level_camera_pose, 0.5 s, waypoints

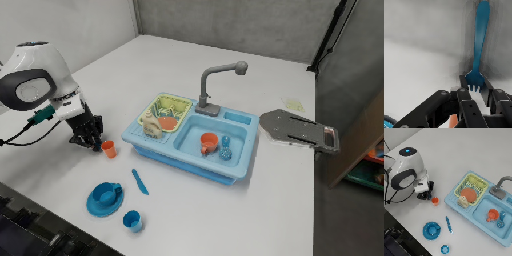R -330 525 445, 14 99 -9, 25 5 97, 23. Camera 545, 0 70 71, 100 0 0
R418631361514599491525505597023

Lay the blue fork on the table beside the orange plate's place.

R419631367514599496524500597000
